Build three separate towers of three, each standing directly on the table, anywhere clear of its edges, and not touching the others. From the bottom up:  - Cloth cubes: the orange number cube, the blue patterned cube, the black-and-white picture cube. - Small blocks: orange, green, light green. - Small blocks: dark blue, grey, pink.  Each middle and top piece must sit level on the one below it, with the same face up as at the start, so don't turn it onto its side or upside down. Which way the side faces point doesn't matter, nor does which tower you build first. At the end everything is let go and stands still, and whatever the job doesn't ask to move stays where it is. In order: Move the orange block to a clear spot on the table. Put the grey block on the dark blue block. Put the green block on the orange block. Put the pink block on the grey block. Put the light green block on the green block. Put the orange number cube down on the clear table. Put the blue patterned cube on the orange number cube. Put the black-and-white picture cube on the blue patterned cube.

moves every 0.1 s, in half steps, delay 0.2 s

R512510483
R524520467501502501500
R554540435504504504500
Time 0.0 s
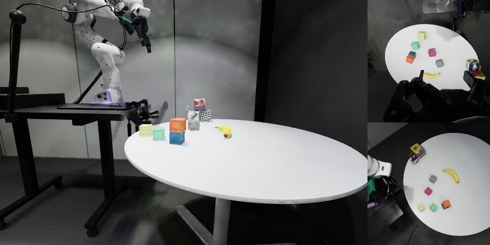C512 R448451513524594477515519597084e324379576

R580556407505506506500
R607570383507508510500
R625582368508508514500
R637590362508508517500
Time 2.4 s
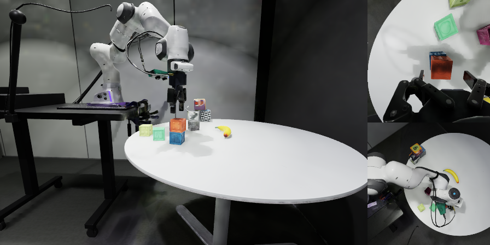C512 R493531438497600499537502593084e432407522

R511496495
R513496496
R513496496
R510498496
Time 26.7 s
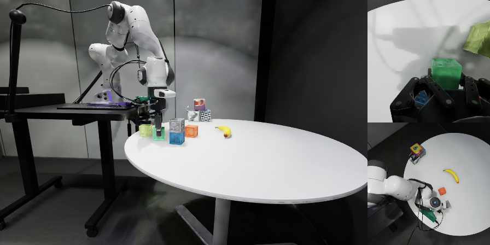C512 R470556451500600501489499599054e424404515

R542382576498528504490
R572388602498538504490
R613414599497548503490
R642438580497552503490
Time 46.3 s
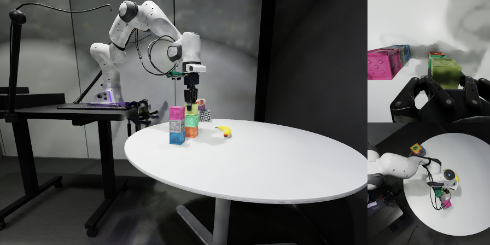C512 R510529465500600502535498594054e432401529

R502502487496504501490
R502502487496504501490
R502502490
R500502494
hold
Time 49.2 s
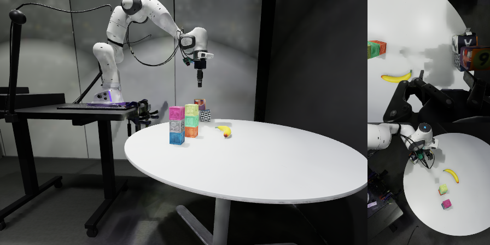C512 R527504540500600500512500599084e424381557

R506546649499488501500
R503568605499492501500
R501584565499494501500
R498578524
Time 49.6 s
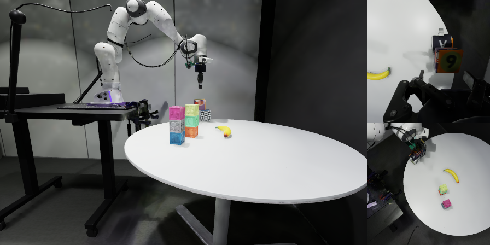C512 R529509565500600500505500600084e426383563

R499566501
R499544493
R500526494
R500512494
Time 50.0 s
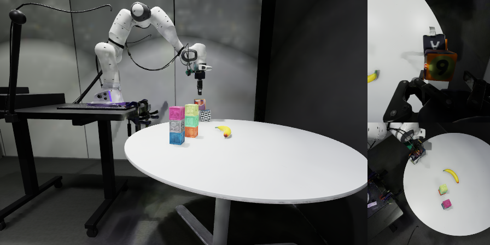C512 R529520568500600500503500600084e430386565

R500504494
R497502494
R497502494
R495504494
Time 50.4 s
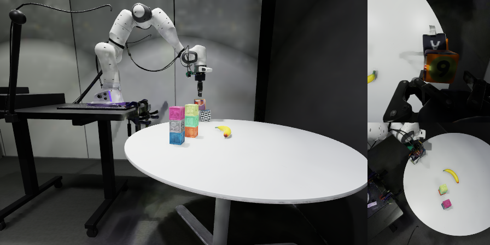C512 R529521568500600500503500600084e432388565

R495504494
R495504494
R496504496
R496502498
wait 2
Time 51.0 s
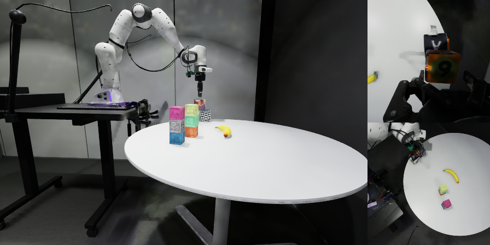C512 R529521567500600500504500600084e432388565

hold
hold
hold
hold
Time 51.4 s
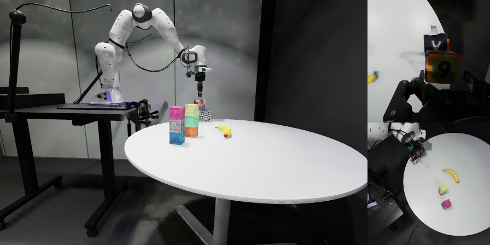C512 R529521568500600500503500600084e432388566

hold
R501506499501504499500
R504512499501508499500
R507518499500508497500
R510524502502508496500
R510528505502506496500
R510530505
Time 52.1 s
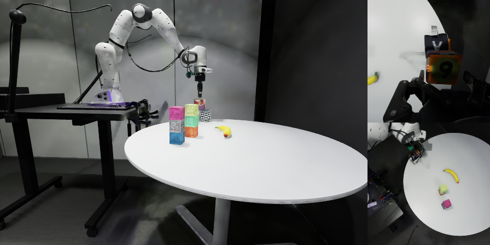C512 R529523567500600499505501600084e433388566

R504538504
R501542504501504501500
R498540504
R501532504
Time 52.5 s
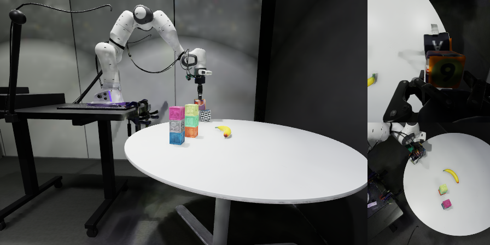C512 R529527567500600499506501600084e434390566

R507520504
R510510505
R511504503
R513502505
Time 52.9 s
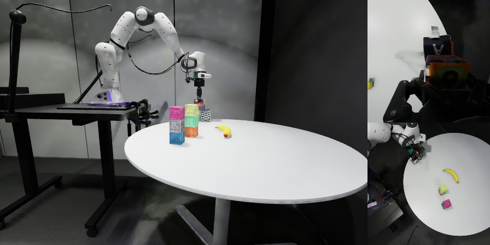C512 R527531567498600499506501600084e436392566

R510502505
R508502503
R506502503
hold
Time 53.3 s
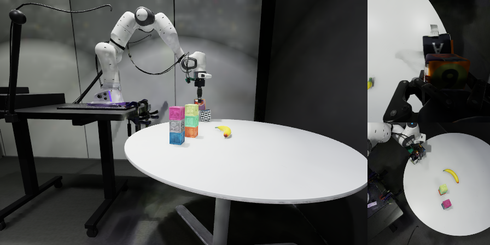C512 R529531567500600499507501600084e436392566

hold
hold
hold
R497500500500500500460
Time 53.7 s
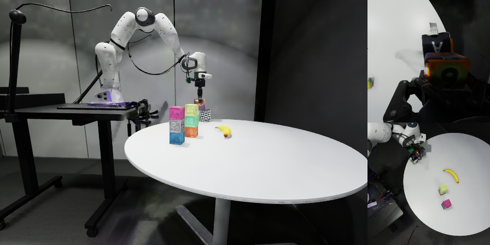C512 R529531567500600500507500600084e436393566

R497500500500498500460
R497498500500498500460
R497500500500498500460
R486486500500500503460
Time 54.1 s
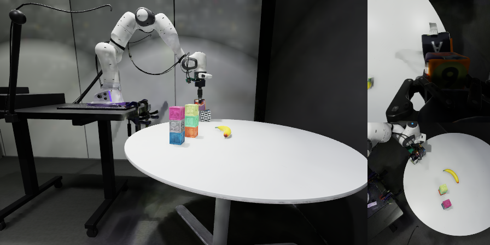C512 R529531567500600500508500600071e436393566

R476472498500500506460
R493442463500502506490
R509414431500506503490
R517430384501512501490
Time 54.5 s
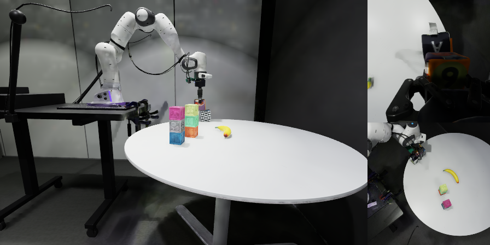C512 R529530567500600500508500600071e436392565

R518460353501514501490
R513516345503516503490
R510562350503516506490
R510604386503514506490
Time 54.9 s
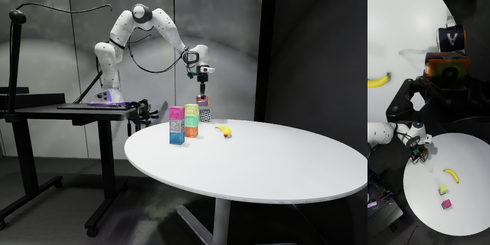C512 R533523547501600499516501599071e435392560

R516628416503512503490
R520624454503508500490
R519610479
R517580492
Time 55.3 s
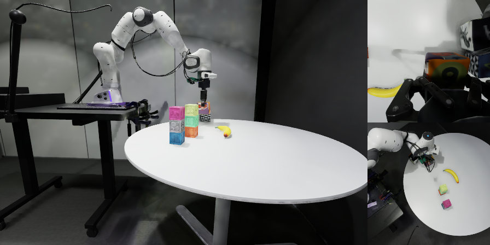C512 R533538531499600499524501597071e441400554

R517552498
R516528499
R514516500
R511506500
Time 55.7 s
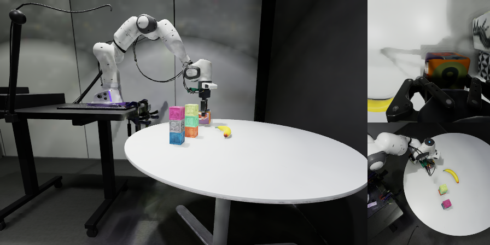C512 R533550530499600499525501597071e445409552

R508502500
R507500502
R506500500
R504500502
